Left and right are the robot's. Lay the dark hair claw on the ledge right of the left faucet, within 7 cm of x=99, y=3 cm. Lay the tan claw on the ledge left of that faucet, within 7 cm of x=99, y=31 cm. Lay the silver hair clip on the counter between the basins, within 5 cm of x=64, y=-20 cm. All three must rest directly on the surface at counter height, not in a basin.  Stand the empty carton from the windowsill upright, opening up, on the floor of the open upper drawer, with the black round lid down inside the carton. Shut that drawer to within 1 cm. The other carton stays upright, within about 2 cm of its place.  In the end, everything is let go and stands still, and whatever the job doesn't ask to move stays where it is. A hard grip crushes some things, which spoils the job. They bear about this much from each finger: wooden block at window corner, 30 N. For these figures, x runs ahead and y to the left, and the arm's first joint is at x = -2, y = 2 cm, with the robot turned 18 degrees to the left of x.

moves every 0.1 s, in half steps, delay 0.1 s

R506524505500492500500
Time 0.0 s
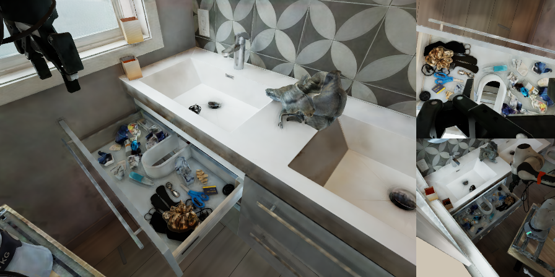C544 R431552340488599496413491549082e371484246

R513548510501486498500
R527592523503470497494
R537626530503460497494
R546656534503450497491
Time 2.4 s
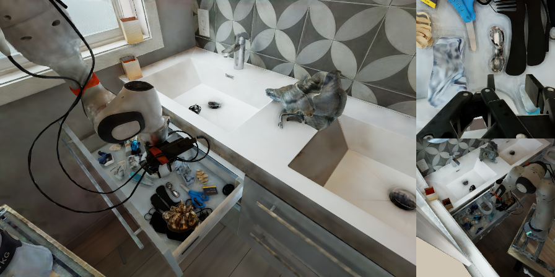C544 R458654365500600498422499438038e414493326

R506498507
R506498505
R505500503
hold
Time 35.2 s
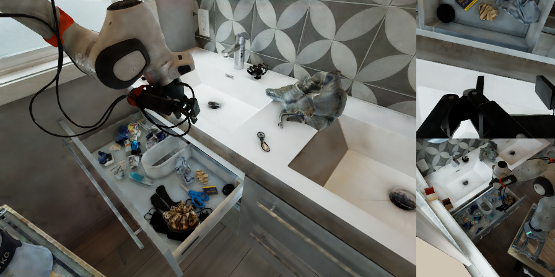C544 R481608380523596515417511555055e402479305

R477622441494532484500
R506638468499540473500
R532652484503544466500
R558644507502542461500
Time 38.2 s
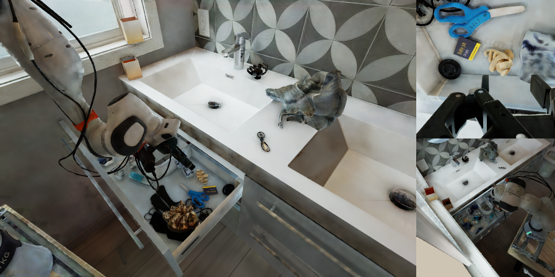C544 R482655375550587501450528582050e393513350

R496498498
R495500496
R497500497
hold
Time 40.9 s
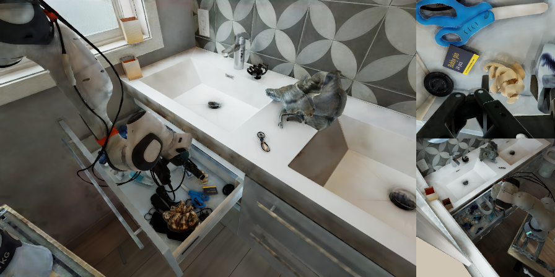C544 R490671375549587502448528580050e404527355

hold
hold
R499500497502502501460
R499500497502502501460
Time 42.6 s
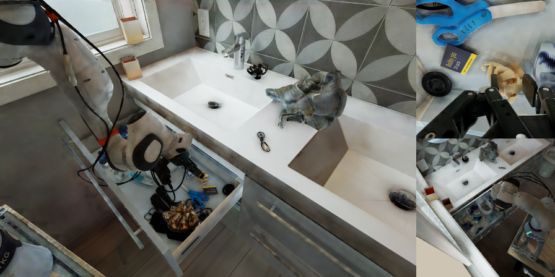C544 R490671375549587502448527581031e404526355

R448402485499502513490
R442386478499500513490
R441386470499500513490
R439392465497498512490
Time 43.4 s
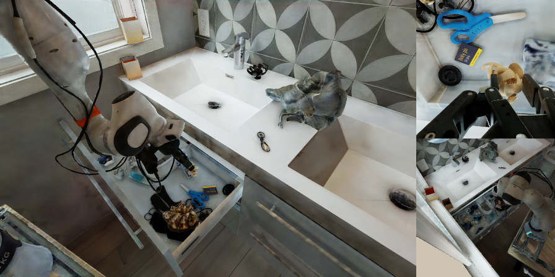C544 R481654372542591502447523582031e401507345

R476466485
R482470487
R483472490
R485472491
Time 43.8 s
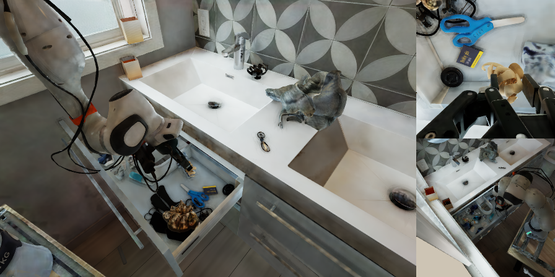C544 R480653371542591501447523582031e400504343

R485474493
R488478497
R494486499
R497494501
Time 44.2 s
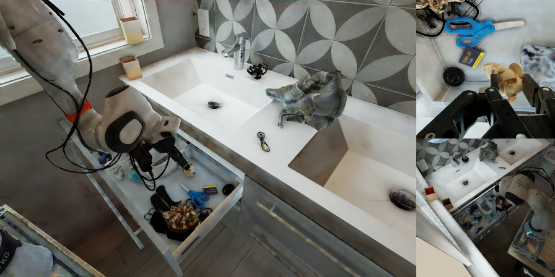C544 R478650370541591501446523581031e399502341

hold
R504504502
R505504503
R505504503
R505504503
R505504503
R505504503
R505504503
R505504503
R503480503499490502490
R500454504497478505490
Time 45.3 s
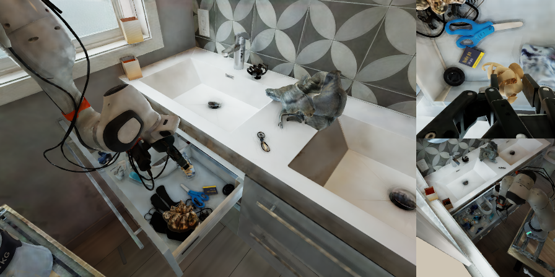C544 R477649370540592501445523581031e399500339

R494406504495460511490
R485364504493446519490
R476330500494436526490
R468308494495428529490
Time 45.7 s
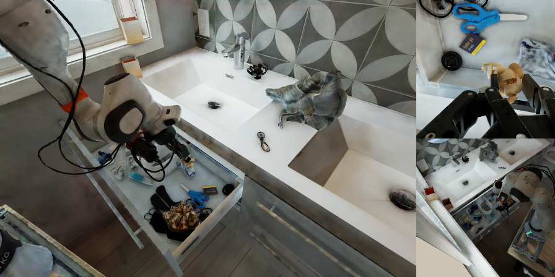C544 R479640371537593503431525567031e400493330

R463298498498424528490
R461296504499420526490
R466322548499416513490
R478348591500414500490
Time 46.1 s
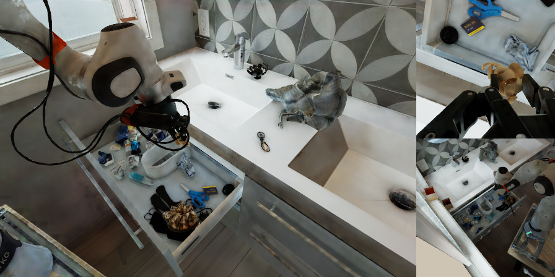C544 R477617372523597508410518541031e403479304

R494398636502420486490
R508440663503428475490
R519472678502434468490
R531486691504436462490
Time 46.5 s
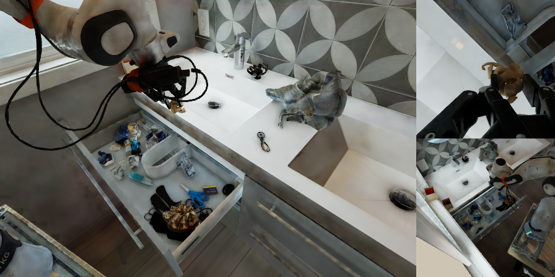C544 R475595391521596520402522497031e400477297

R539492697505436460490
R542490698507436461490
R545486697507438461490
R547482698510438460490
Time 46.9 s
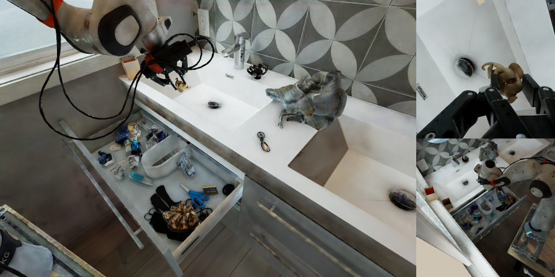C544 R476592418529590532415539466031e401482313

R557486696511442461490
R561490696513446462490
R575502694517458464490
R586512694521466464490
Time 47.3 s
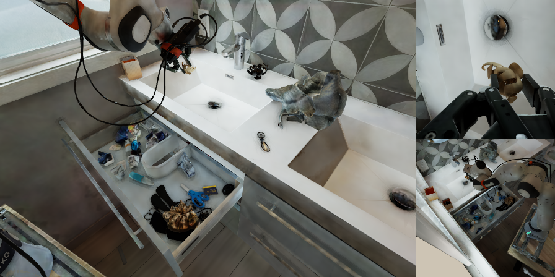C544 R481589445534583545437555445031e406492327

R600526688527478466490
R611538684532488469490
R618546674536496470490
R620548668538500471490
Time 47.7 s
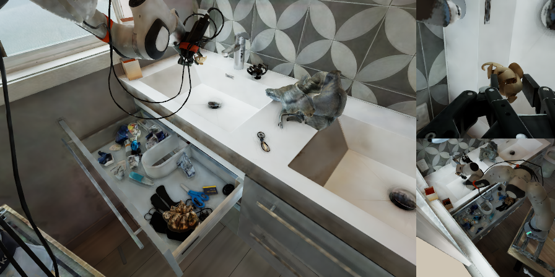C544 R493592469540571557454570445031e413509342

R607542645535502477490
R593532627533504480490
R570518601530502483490
R552508582526502488490
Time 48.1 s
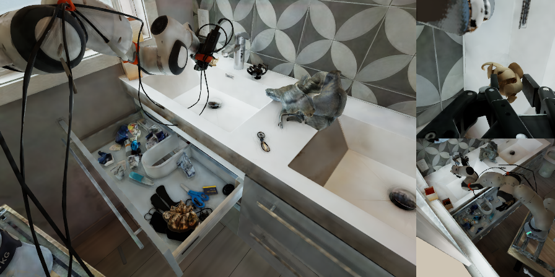C544 R506603486547561564461579453031e421536352

R534500560521502492490
R527510537515502496490
R522516519512502497490
R518518508510504498490
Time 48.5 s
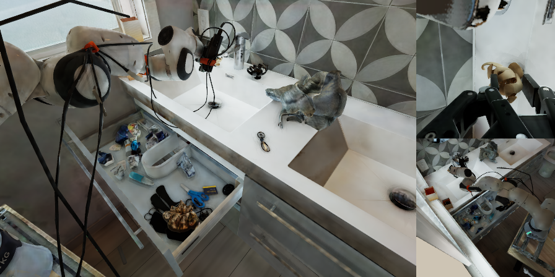C544 R510605494549555568465584458031e424555354

R516510503509504500490
R515504500506504501490
R514504498505504503490
R516504494505504503490
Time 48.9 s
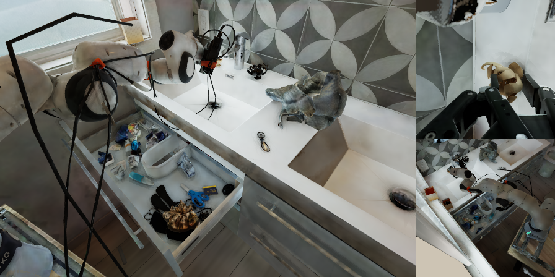C544 R510607496549552570466585460031e426564353

R516504494505506503490
R515504492504506502490
R514502493e506508496
R510502493
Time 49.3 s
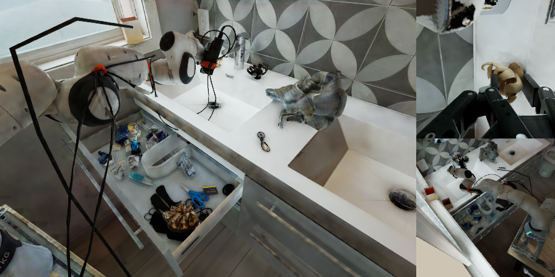C544 R511607496549552570465585461031e426567352

R507502494
R503502497
hold
hold
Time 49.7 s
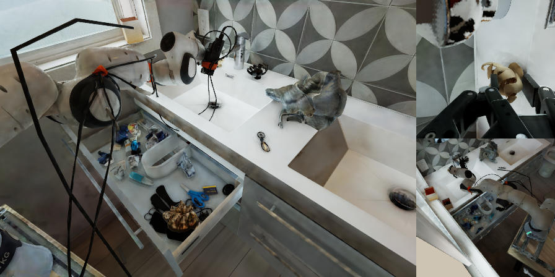C544 R512607495550551570465586462031e427567352

hold
hold
R501502498499500502514
R501502498499500502511
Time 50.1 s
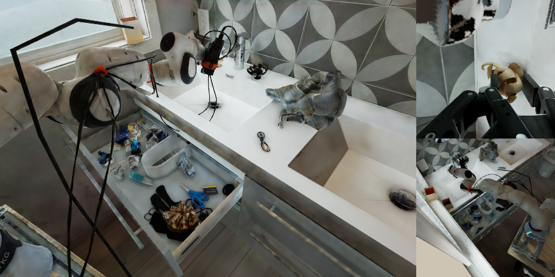C544 R512607495550551570465586462031e427567352

R501502498499500502511
R500500500500500500505
R497496501
R497494503
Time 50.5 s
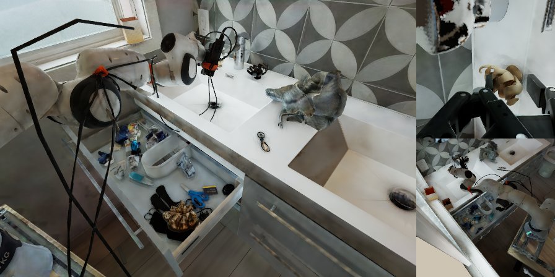C544 R512608495550552569465585462042e427568352

R497494503
R497494503
R497494503
R497494503
R497494503
R496494498
R494494495
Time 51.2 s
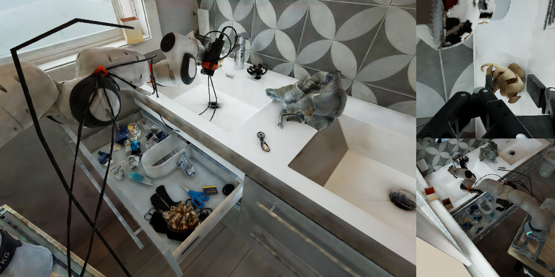C544 R512607495550551570465586462042e427566352

R489488486
R484482477
R476474467
R470468455
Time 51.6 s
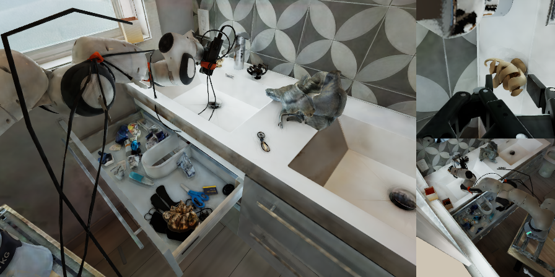C544 R510605495550549571466587464042e425558353

R466466449494502504500
R466468445494502504500
R471476449494502504500
R475482453494502504500
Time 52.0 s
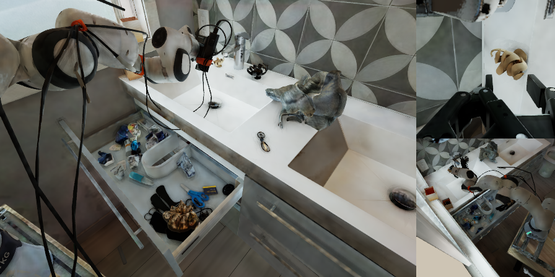C544 R506599490550549571466587464042e421543354

R484492464
R491498476
R496502485
R500502491
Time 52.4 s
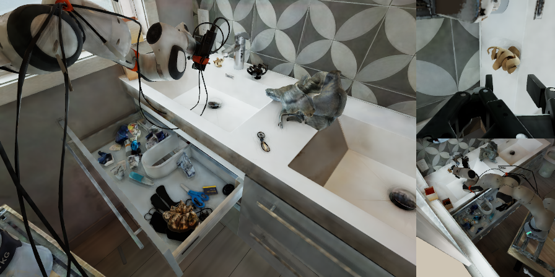C544 R503597486550551570464586463042e419534353

R502502496
hold
hold
hold
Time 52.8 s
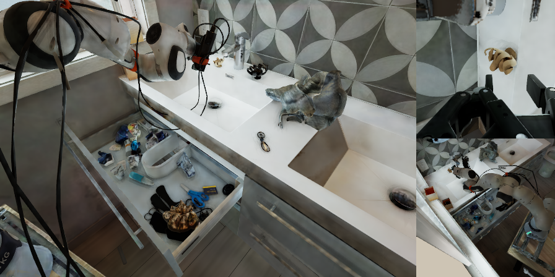C544 R503598485550552570464585462042e418533353

hold
hold
hold
R496496505e500500500
R483486512501502507500e496490498
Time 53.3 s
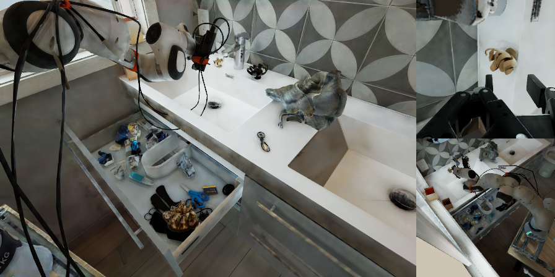C544 R503598485550552569464585462042e418532353

R462470524501504516500e490478498
R435450536498506528500e483462494
R403430548498506539500e476446489
R374406554496506547500e471434482
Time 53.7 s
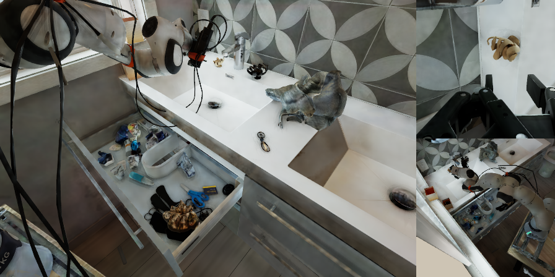C544 R498594488548555569458583463042e416529352

R348388553495506553500e468426479
R328376543492506556500e464422472
R308366530489504557500e462420467
R294358512486504558500e460420462
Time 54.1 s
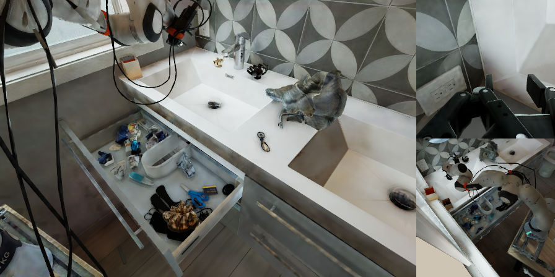C544 R475577496535567566438569463042e411518349

R287354494484502554500e460422457
R286352476483500552500e461426455
R292358459482498544500e464432455
R307368446481498540500e466440454
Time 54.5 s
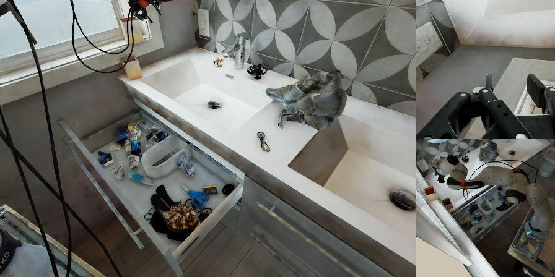C544 R442554496517579559422548460042e404506343

R327382440482498534500e471448458
R356400440483496527500e477460465
R387422450485496522500e484472473
R426450465490496517500e492486485
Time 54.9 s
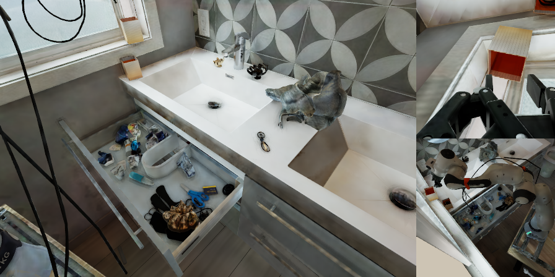C544 R416535487505585552416532456042e398497336

R460474486494496513500e500496496
R481492498498496510500
R490498507500496509500
R490498508500496509500
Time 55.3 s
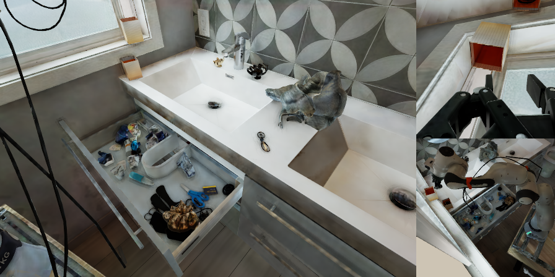C544 R410530482503587549415528455042e397494334

R490498508501496507500
R490498508501496507500
R491498509501496507500
R496498509502496505500
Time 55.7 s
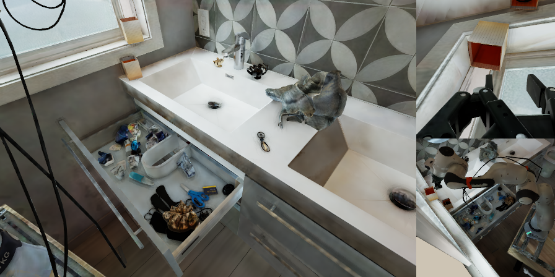C544 R409530482501587549415526455042e397495334

R501498507
R504498506
R503498503
hold
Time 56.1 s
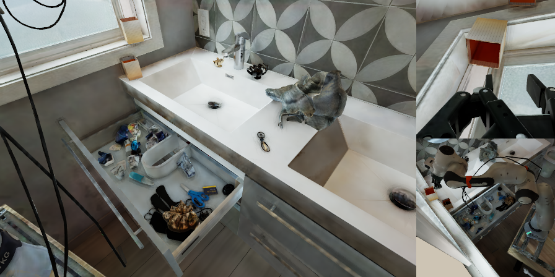C544 R409530483499587549415525454042e397495334

hold
hold
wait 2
R498518508498500499493
R496534518498502499493
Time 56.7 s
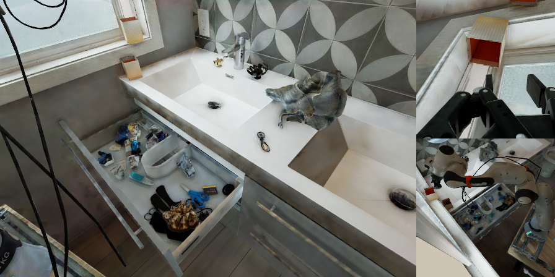C544 R409530484499587549415525454041e398496335

R491558533498502499495
R490572546
R490570550500502496493
R492562551502502496493
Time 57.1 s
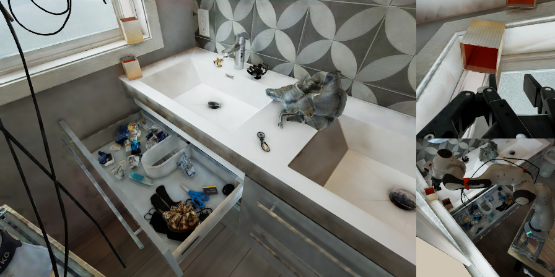C544 R408538486497588547415523452033e398499338

R495544544503504495495
R500530538505504494500
R503512528505506494500
R504502520503506493500
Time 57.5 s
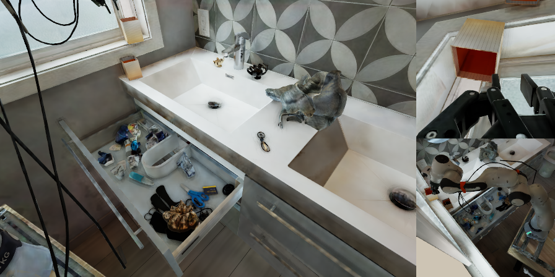C544 R406547491496589546415521452027e398504343

R505496513503506493500
R504494511503506493500
R505498509503506493500
R505498509502506492500
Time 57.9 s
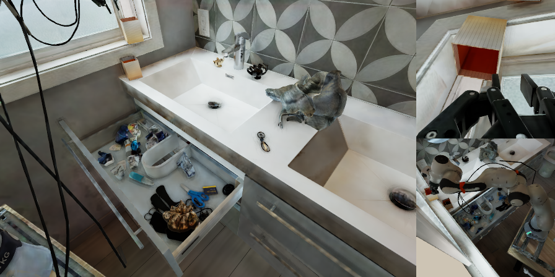C544 R406547492496588547415522452027e398505344

R503500508503506495500
R504500506502504496500
R505500504
R505500503
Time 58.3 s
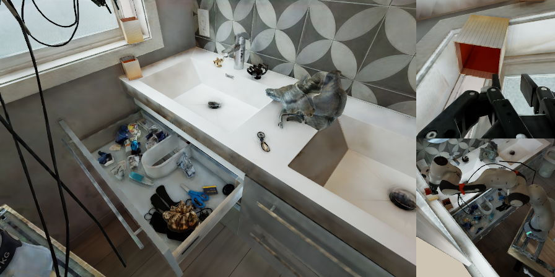C544 R406547493499588547415524454027e397505344

hold
hold
hold
hold
